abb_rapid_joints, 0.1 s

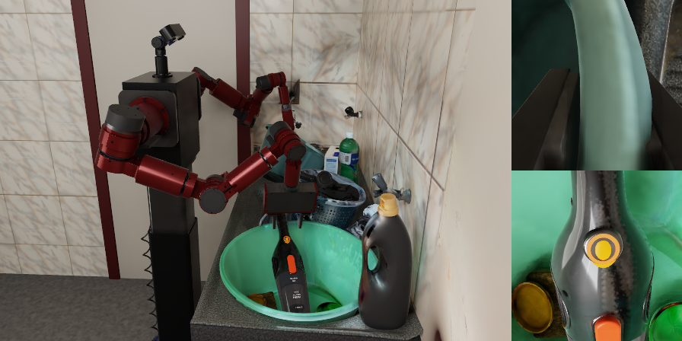R joints 159 -96 82 59 32 -124 108, 464 -327 196, -6 34 -94, 99 16 -1, 67. L joints -141 -66 139 -110 -50 112 -63, 461 362 265, 20 -3 -98, 4 -100 4, 13. Camera 490 -1494 791, -10 93 -34, 99 10 0
T_ROB_R: MoveAbsJ [159.1,-95.8,81.7,58.9,31.7,-124.4,108.0], vmax, fine, tool0;
T_ROB_R: g_MoveTo 67.1;
T_ROB_L: MoveAbsJ [-141.0,-66.1,139.5,-109.6,-49.8,111.9,-63.2], vmax, fine, tool0;
T_ROB_L: g_MoveTo 13.1;

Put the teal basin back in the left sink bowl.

T_ROB_R: g_MoveTo 67.0;
T_ROB_L: MoveAbsJ [-140.5,-65.7,139.3,-109.4,-49.6,111.3,-62.1], vmax, fine, tool0;
T_ROB_L: g_MoveTo 52.7;
